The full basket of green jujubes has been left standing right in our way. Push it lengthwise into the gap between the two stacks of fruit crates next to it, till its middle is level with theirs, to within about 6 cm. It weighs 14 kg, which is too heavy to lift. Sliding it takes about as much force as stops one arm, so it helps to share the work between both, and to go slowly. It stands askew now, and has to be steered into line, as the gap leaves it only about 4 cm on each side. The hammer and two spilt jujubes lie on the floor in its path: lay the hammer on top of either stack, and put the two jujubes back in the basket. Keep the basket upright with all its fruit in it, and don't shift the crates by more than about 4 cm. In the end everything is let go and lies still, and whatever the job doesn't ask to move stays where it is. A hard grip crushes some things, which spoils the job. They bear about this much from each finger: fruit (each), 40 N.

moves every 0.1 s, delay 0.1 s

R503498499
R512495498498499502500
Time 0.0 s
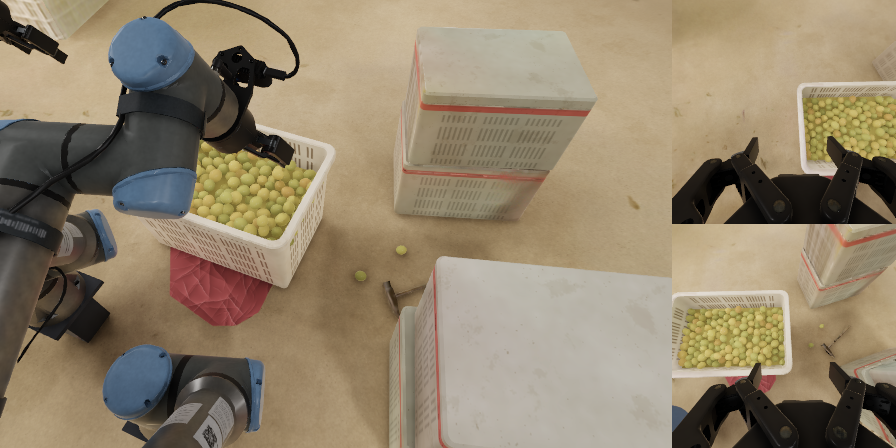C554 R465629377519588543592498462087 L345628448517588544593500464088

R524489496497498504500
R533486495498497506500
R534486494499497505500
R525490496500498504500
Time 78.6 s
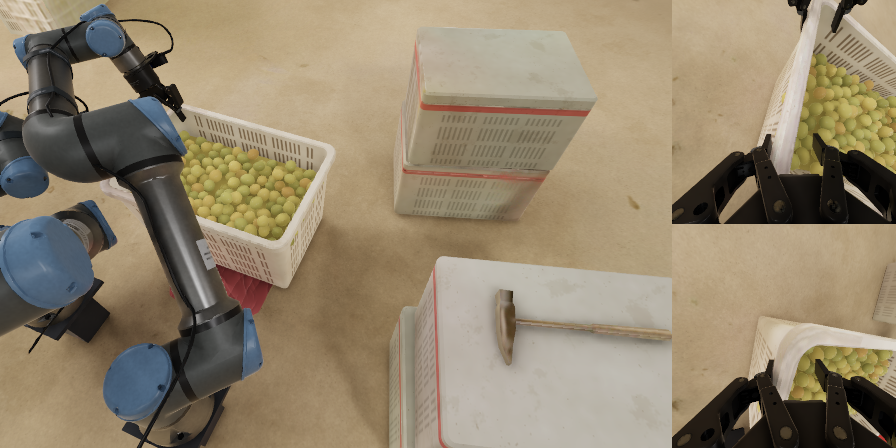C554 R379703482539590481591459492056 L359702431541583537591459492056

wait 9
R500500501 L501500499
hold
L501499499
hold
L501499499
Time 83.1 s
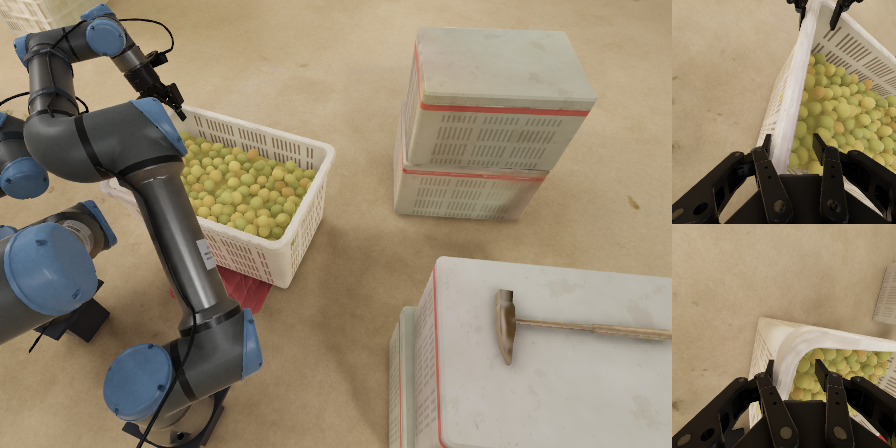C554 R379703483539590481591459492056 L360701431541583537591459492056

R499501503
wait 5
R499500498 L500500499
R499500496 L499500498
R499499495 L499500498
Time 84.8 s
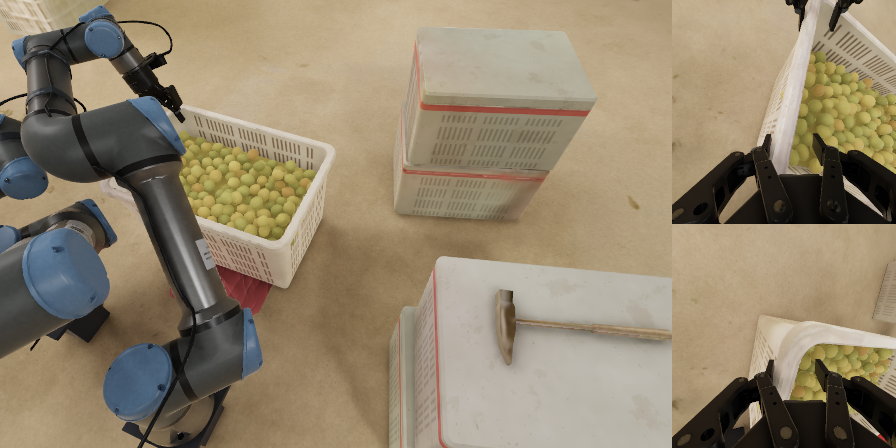C554 R379703481539590480591459492056 L359701429541584537591459492056

R500496498 L501500499
R502496500
R503496500 L502500500
R504497500 L502500500
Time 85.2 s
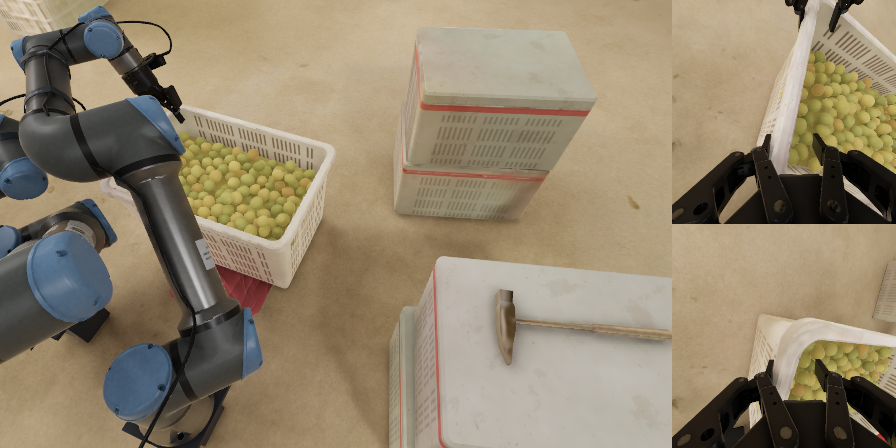C554 R379703480539590480591459492056 L359701429541584537591459492056

R505496500 L503500499
R505496500 L503500499
R505495499 L503499499
R506495500 L503499499
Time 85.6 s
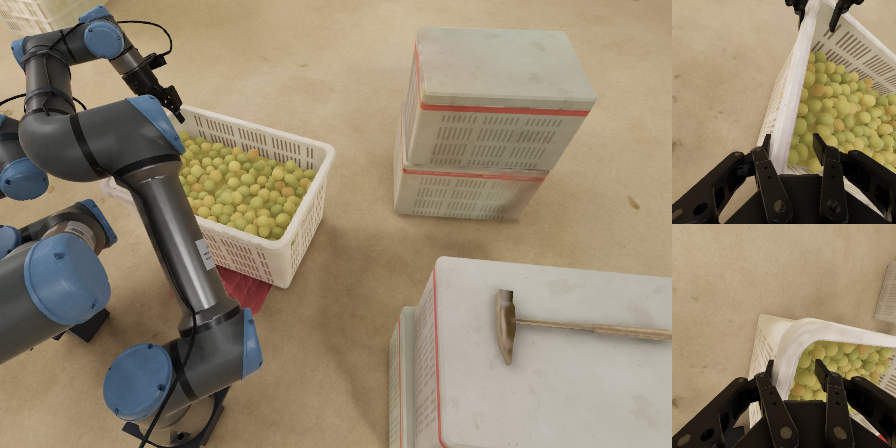C554 R379703480539590481591459492056 L359701429540584537591460492057

R506494499 L503498499
R506493500 L503498500
R507493500 L504497500
R507493500 L504497500
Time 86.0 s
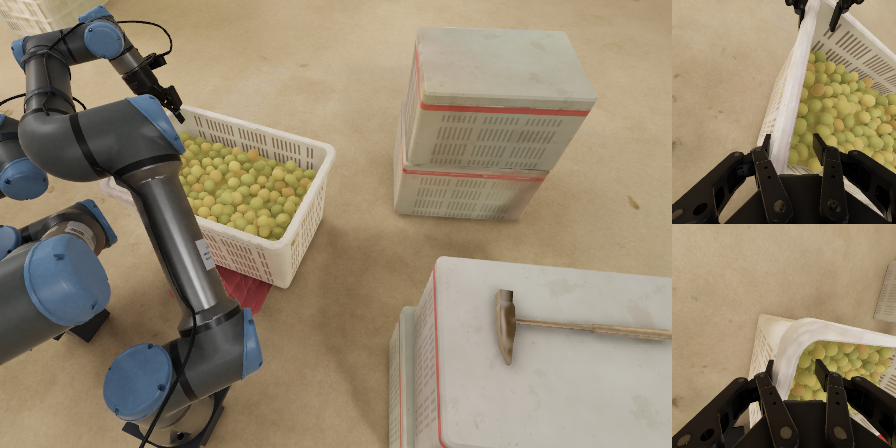C554 R379703480539590480591459492056 L359701429540584537591460492057

R507493500 L504497499
R506493500 L504497499
R507493500 L504497499
R507493500 L504498499
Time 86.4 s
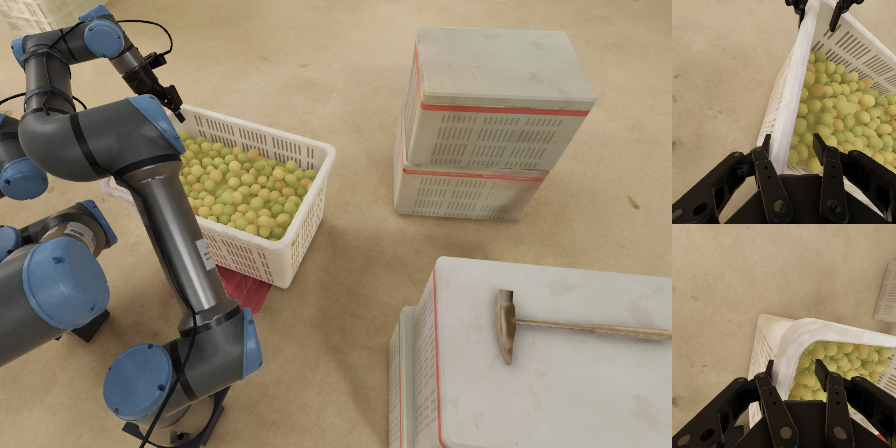C554 R379702480539590480591459492056 L360700429540584537591460492057

R506494500 L504498499
R506494500 L504498499
R506495500 L503499499
R506495499 L504499499
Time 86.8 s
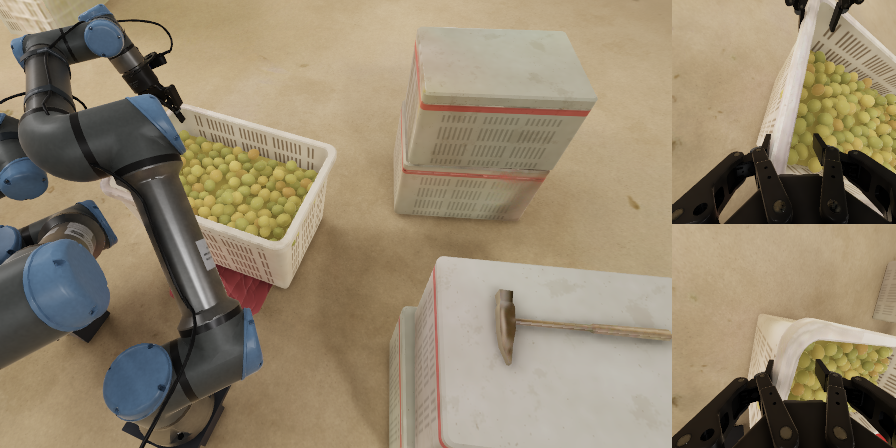C554 R380702479539590480591459492056 L360700429540584537591460492057

R506495499 L504499499
R507495499 L504499499
R507495499 L504499499
R507495499 L504499499
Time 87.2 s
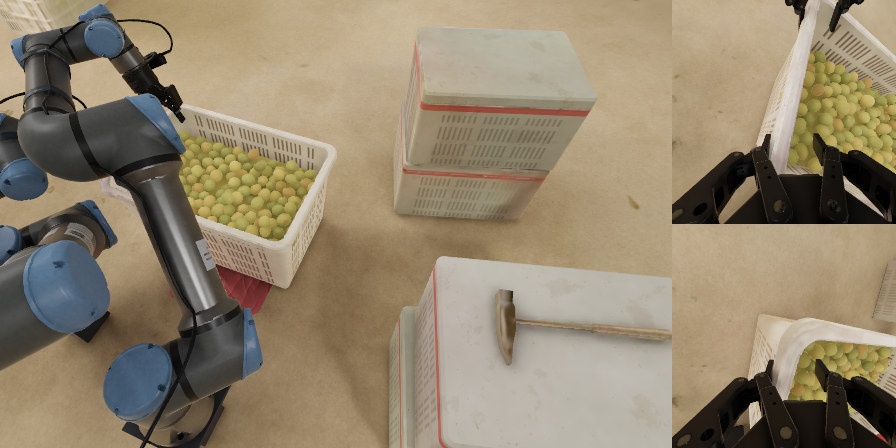C554 R380702479538590481591459492056 L360700428540584537591460492057

R507495499 L504499499
R507495499 L504499499
R507495499 L504499499
R507495499 L504499499
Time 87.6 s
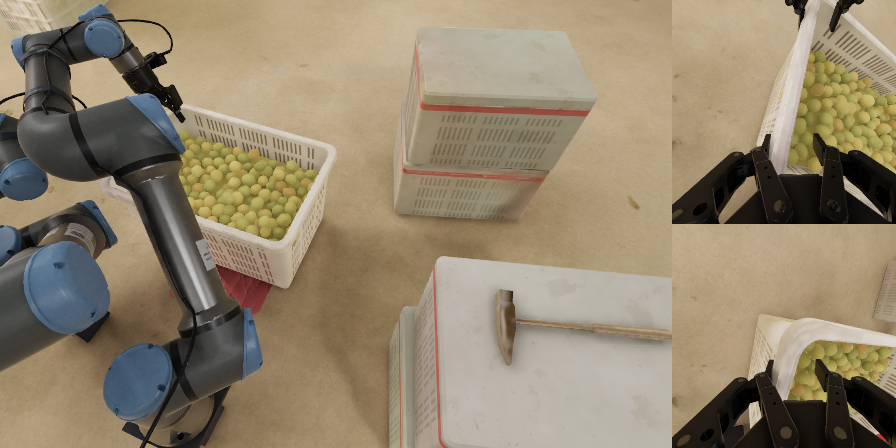C554 R380702479538590481591460492057 L360700428540584537591460492057

R507495499 L505499499
R507495499 L505500499
R508495499 L505500498
R508496499 L505500498
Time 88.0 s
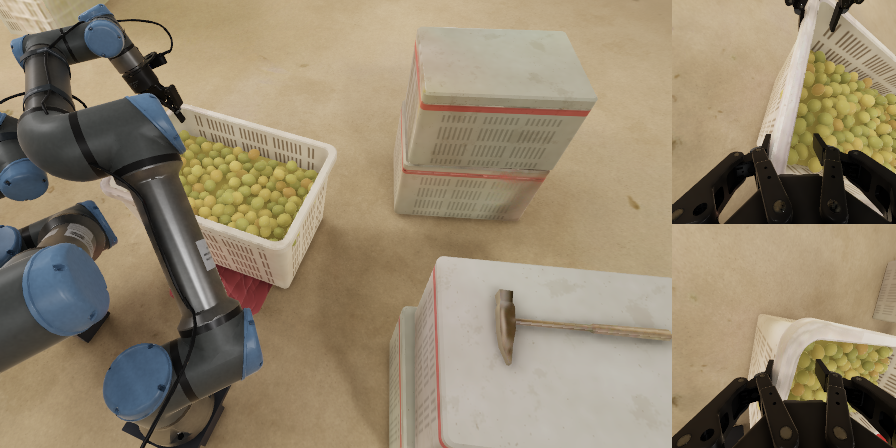C554 R380702479538590481591460492057 L360700428540584537591460492057

R508495498 L505500498
R507496499 L504500499
R507496499 L504500499
R507495499 L505500499
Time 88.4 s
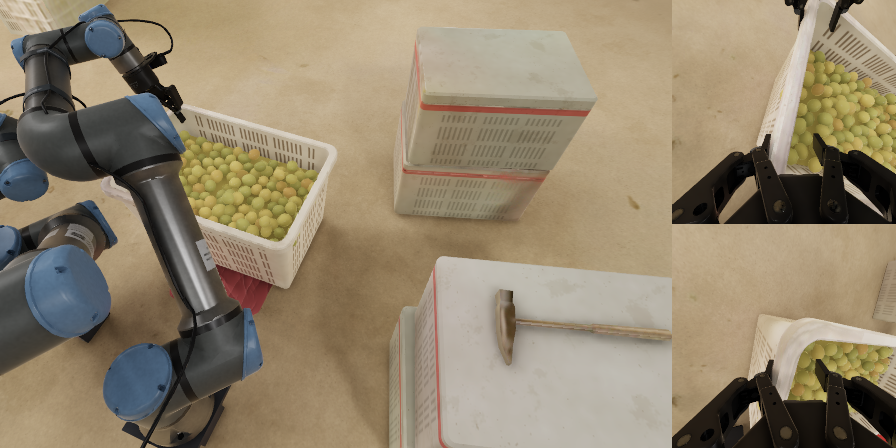C554 R380702479538590481591460492057 L361700428540584537591460492057

R507496499 L505500498
R508496498 L505500498
R507496498 L505500498
R500500500 L500500500500500500500
R500500500 L500500500
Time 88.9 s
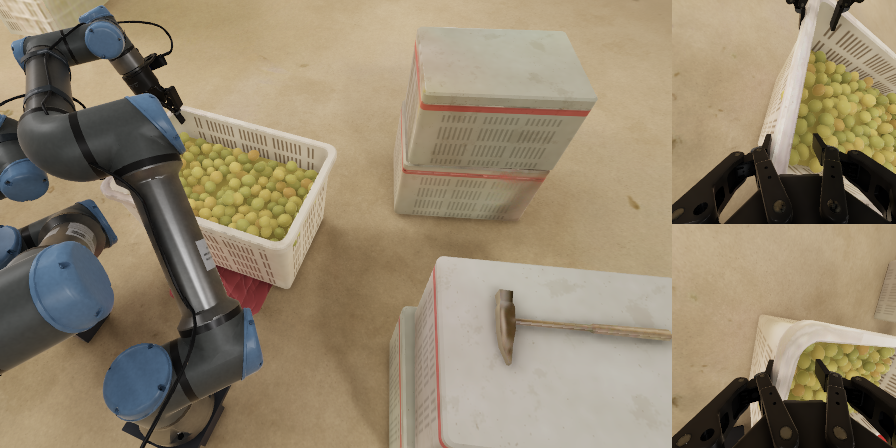C554 R379702479538590481591460492056 L360701428540584537591460492056

R500494502
R499494502 L495500504
R497498503 L495499504
L496499503
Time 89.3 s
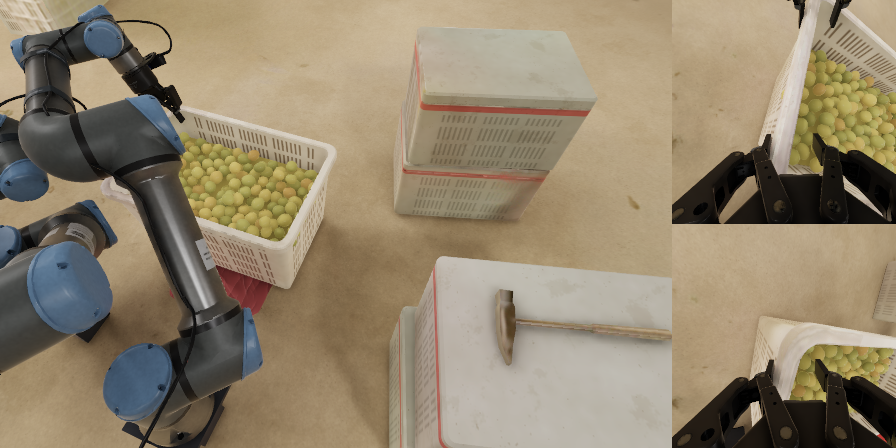C554 R379702480539590481591459492056 L359701428540584537591460492056

hold
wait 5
R500499498500500501500 L502500499
R500499497 L503501498499500499500
R501498496 L504501497
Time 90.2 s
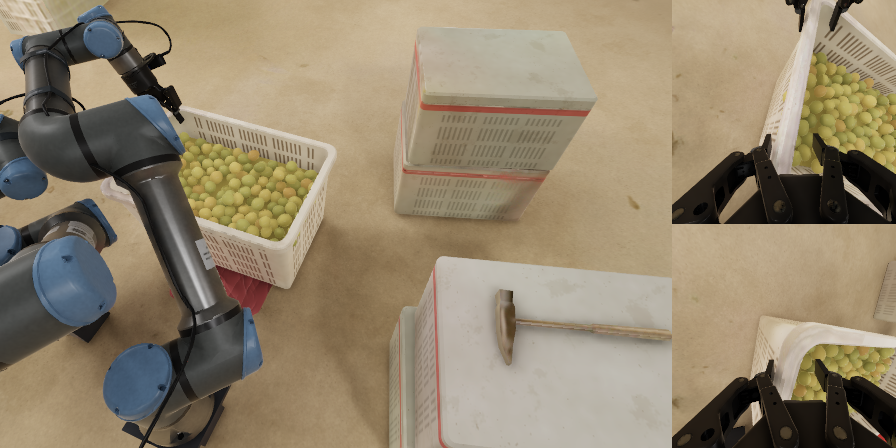C554 R379703480539590480591459492056 L359701428540584537591460492056

R501497497 L504502497
R502497497 L503501498
R503497499 L502501499
R504496499 L502501499
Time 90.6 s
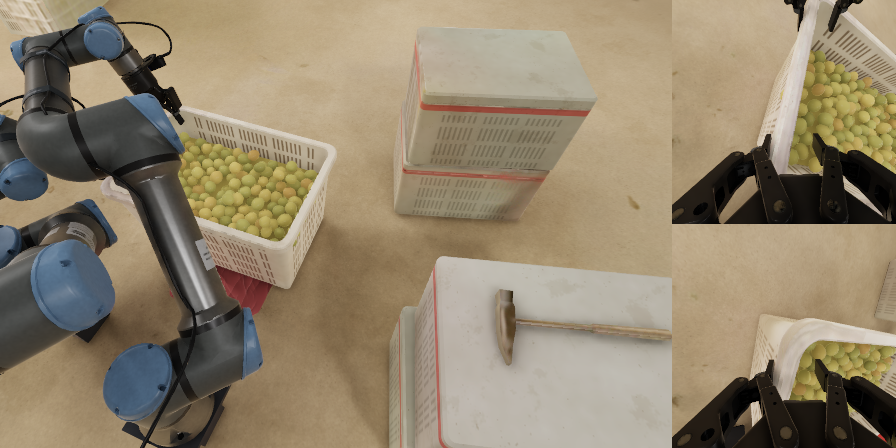C554 R379703478538590480591460492056 L360701428541584536591459492056

R504496500 L502501499
R505496500 L503501499
R506496500 L503501499
R506495500 L503500499
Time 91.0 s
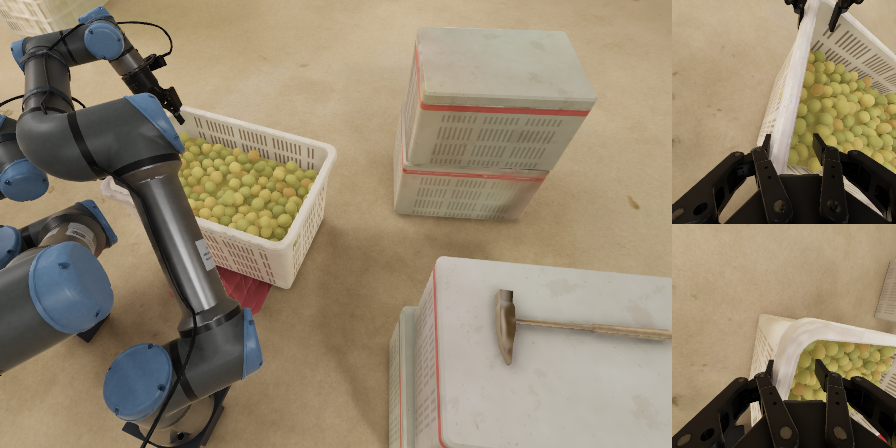C554 R379703478538590480591460492056 L360701428540584536591460493057

R506495500 L503499499
R506494500 L503499499
R506494500 L504498498
R507493500 L504498499
R507493500 L504498499
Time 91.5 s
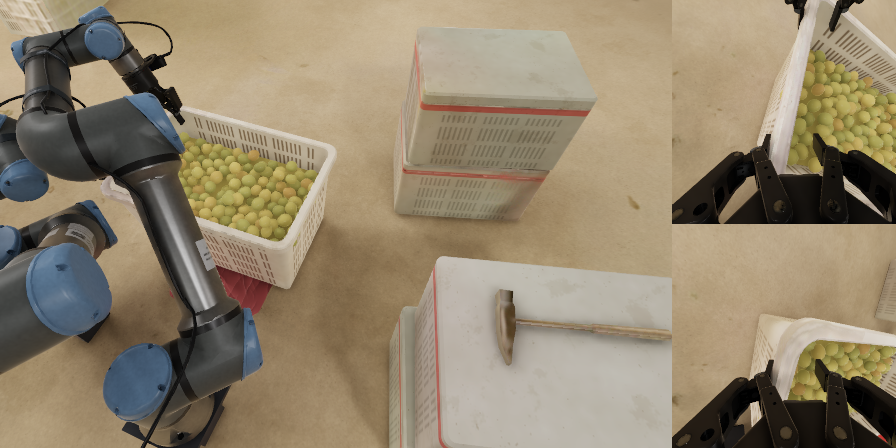C554 R379703478538590480591460492056 L360701428540584536591460493057

R508492500 L504497499
R508492500 L504497499
R508492500 L504497499
R507493500 L504497499
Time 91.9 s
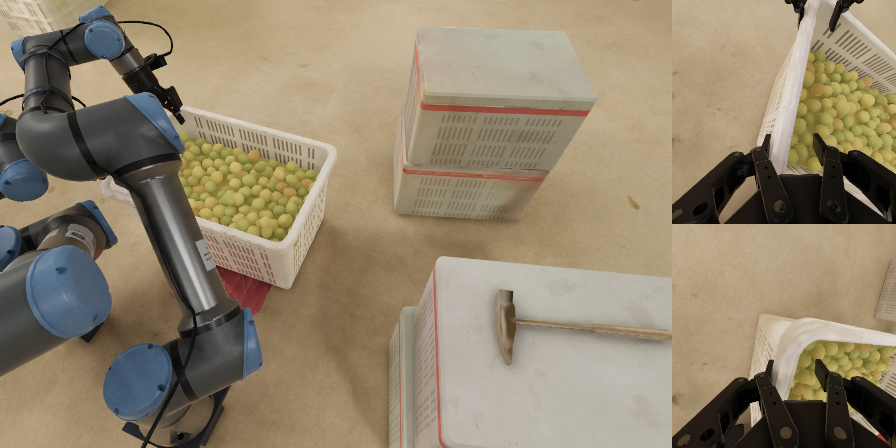C554 R380702478538590480591460492056 L361700427540584536591460493057

R507493500 L504498499
R507494500 L504499499
R507494500 L504499499
R507494500 L504499499
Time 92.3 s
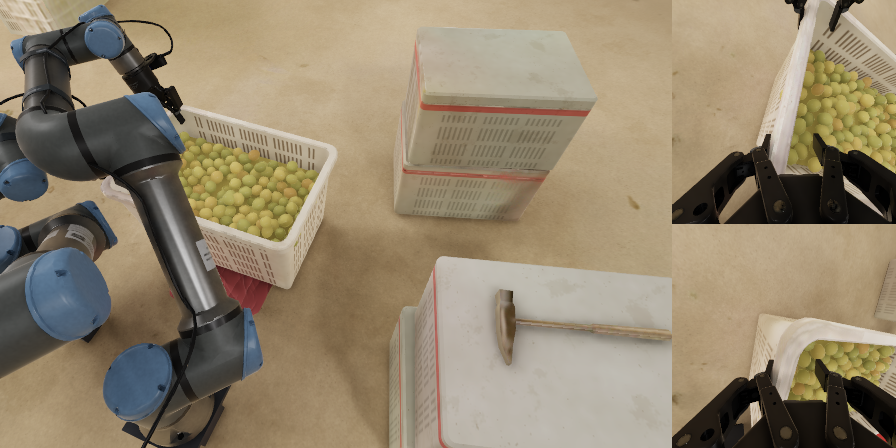C554 R380702478538590480591460492056 L361700427540584536591460493057

R507494500 L504499499
R508495500 L504499499
R508495500 L504500499
R508495500 L504500499
R508495500 L505499499
R508495499 L505499499
R508495499 L505500498
R509495499 L505500498
R509495499 L505500498
